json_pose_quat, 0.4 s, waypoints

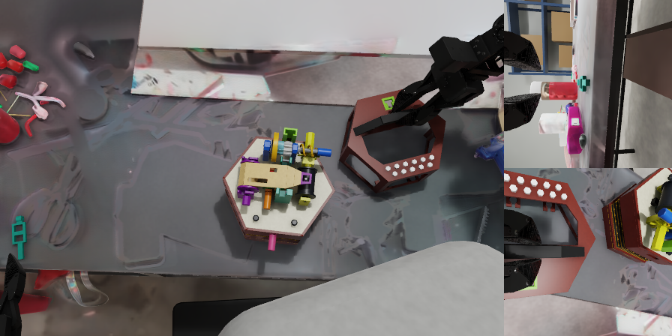R 508 -261 123, -10 49 -87, 98 21 0, 18. L 261 536 76, 96 13 -26, -14 99 1, 30. Camera 151 56 914, 31 -2 -95, -5 -100 0
{"right": {"position": [0.508, -0.261, 0.123], "rotation": [0.200, -0.608, -0.751, -0.165], "gripper": 0.018}, "left": {"position": [0.261, 0.536, 0.076], "rotation": [0.609, -0.052, 0.790, 0.045], "gripper": 0.030}}

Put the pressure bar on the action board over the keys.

{"right": {"gripper": 0.000}, "left": {"position": [0.271, 0.536, 0.010], "rotation": [0.609, -0.054, 0.790, 0.048], "gripper": 0.028}}
